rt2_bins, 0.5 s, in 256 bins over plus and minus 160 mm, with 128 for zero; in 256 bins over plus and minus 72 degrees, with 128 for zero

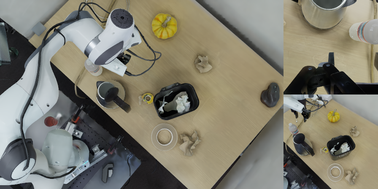R 449 107 256, -24 8 -97, -26 96 14, 62. Camera 333 -157 1354, 8 7 -99, 65 -76 0

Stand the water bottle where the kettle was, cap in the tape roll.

0 92 179 109 129 118 110 78
